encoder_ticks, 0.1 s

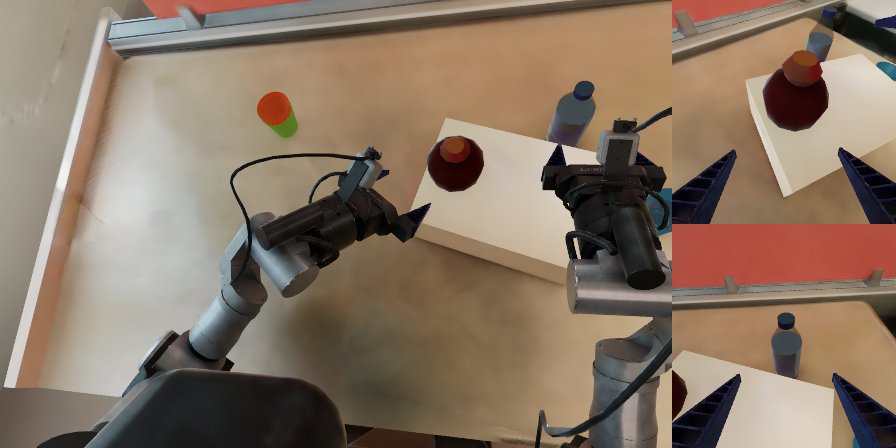R joints -11 -27 -16 -115 -27 58 -86, 520 -373 246, 90 -3 -43, -4 -100 -1, 92. L joints -34 15 -28 -104 26 59 82, 473 -78 203, 59 -61 -53, -67 -74 12, 103. Camera 159 -167 993, 29 25 -92, 7 -97 -24
1918,1738,1869,737,1746,2709,1072,92,1666,2216,1732,862,2348,2718,2986,103

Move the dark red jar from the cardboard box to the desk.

1918,1738,1869,737,1746,2709,1072,93,1557,2208,1715,911,2362,2762,2978,103
